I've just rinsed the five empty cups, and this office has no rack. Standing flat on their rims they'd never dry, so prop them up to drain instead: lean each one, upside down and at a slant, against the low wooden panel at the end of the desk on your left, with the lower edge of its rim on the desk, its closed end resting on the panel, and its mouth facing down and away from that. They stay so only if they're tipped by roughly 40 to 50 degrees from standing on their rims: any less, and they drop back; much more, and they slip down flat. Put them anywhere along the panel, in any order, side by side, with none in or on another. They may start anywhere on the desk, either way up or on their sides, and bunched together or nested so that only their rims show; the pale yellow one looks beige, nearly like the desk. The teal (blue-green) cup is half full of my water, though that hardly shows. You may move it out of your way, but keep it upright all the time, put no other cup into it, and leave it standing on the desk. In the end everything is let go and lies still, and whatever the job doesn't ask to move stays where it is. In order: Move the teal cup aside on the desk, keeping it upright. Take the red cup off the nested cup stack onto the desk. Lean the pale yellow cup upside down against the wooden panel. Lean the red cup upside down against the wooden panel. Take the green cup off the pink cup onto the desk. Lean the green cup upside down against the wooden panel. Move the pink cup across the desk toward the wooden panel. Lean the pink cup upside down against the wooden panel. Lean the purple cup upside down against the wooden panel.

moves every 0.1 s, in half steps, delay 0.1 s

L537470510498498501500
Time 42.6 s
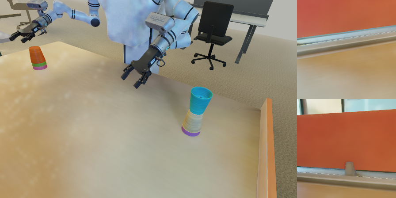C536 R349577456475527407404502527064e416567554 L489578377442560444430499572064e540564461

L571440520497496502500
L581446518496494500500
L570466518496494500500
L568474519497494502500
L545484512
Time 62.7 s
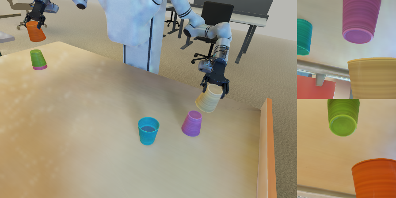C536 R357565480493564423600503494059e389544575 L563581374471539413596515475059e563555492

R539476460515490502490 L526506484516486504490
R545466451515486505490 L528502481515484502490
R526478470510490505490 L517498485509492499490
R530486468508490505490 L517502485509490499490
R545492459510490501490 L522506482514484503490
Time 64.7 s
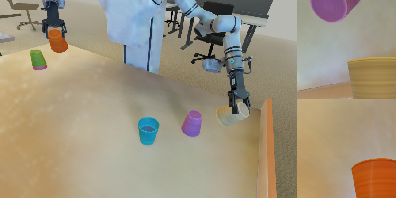C536 R402567447517581444596499528059e366530530 L585591360511569428588527539059e570548469

R554516465495490496490 L517516485507480500490
R565518460497488495490 L518520484507478500490
R543508471497492495490 L511512487504488500490
R544510473494492494490 L509514488504488500490
R554518469492490495490 L518520487504480500490
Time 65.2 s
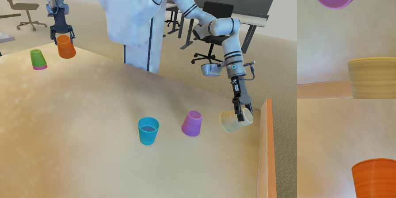C536 R413571439524579444594496535059e369534523 L590595358522573435580525555059e567549462

R566520467491486494490 L517522485504478500490
R545510475494492494490 L507516489503486501490
R544512476494492494490 L509518488503492501490
R556518468492490495490 L519526486503492501490
R566522467491488494490 L523528484502492499490
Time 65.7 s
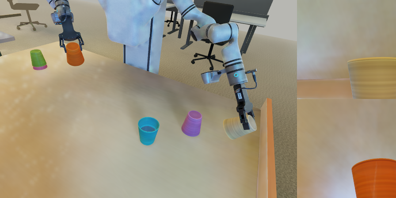C536 R427577433533575442590494543059e375541519 L595602355530575441571523566059e564549455

R545512477492492495490 L513514487
R544514480491494494490 L508508490e509488492
R554524474489492493490 L510508489e510486494
R566528474489490493490 L514510492
R542516481492494495490 L509506495
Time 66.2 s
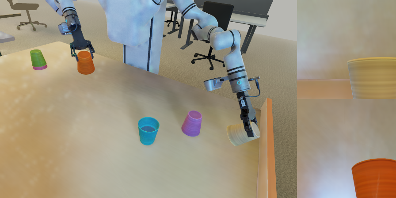C536 R439582427540569440586495551059e381548518 L598605353532575442570523567059e563548453

R543516483491494494490 L501502495
R553526479486492492490 L503502493
R566532481485490491490 L503506493
R542518484491494494490 L501502495
R541518487490496495490
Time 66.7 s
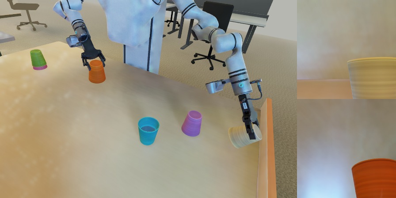C536 R451588423548561437582496558059e388555520 L600607352532575442570523568059e563547452

R553526484484494493490
R565536484484492489490
R540520485489496493490
R533528492491498494490e502500496
R535540488490496495490e499496491
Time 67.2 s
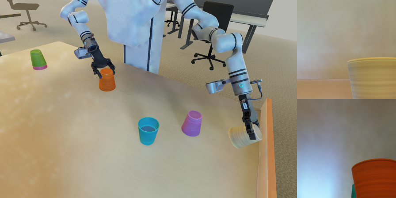C536 R464596419555549432578499562059e395560521 L599607352532575442570523567059e563547452

R529548490491494496490
R517518490493498497490
R509516495
R504522495
R502530499
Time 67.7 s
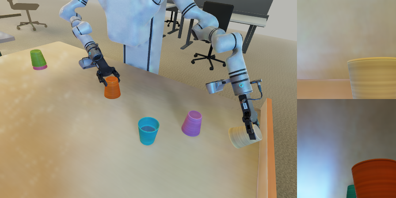C536 R467606419557547432577500564059e394559519 L599607352532575442570523567059e563547452

R502518496e489486481
R502514496e486484481 Le507492500
R497510495 Le507492500
R498510497 L504500502
R500510496
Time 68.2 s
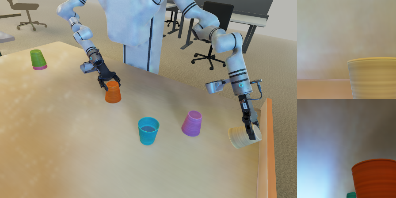C536 R468610419557546432577500564059e393557516 L599606351531575441571523567059e564546452

R500508496
R500508496
R498506497
R498502497
R498498497
